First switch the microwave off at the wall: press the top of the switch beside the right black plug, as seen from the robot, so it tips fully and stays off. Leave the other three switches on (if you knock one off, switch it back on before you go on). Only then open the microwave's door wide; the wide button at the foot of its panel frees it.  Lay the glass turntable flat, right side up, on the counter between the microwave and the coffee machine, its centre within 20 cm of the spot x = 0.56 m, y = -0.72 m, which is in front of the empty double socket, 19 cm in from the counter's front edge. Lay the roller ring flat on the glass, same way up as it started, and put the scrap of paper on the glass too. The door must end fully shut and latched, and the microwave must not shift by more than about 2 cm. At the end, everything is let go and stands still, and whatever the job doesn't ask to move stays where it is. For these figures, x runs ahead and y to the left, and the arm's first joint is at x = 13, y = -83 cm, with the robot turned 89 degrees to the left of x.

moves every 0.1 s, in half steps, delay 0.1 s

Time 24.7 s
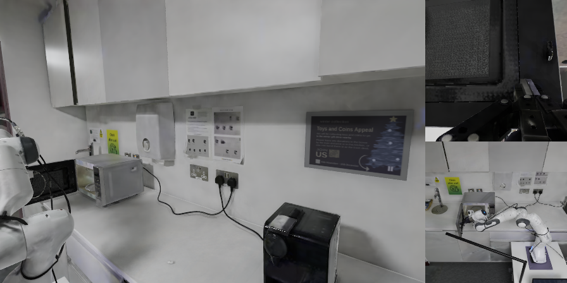C507 R210584552446558561426502432000e315529429

R654516481515516463514
R667528484515516450505
R665540496514516437509
R657554505513514428500
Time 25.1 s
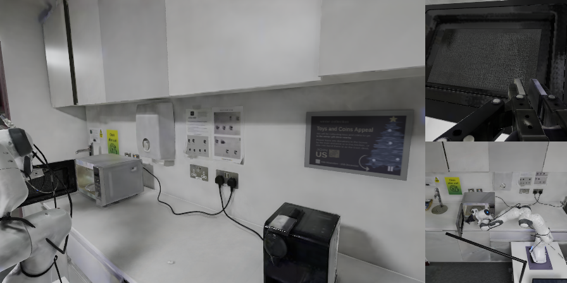C507 R231587554464562569424523439009e316523421

R647558519513514422512
R638558530515514418506
R626558545518512417511
R614558555517510419506
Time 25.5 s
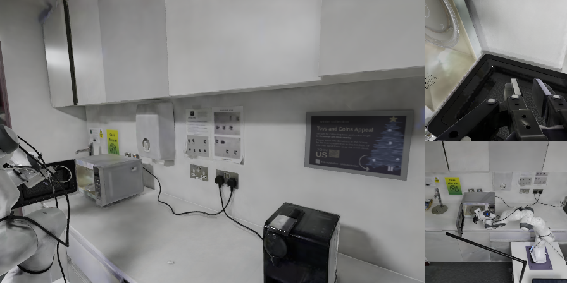C507 R257596556497568573436554446019e311524413

R592556568514508430508
R571552582513506440500
R550550597507504454500
R539554610503502460500
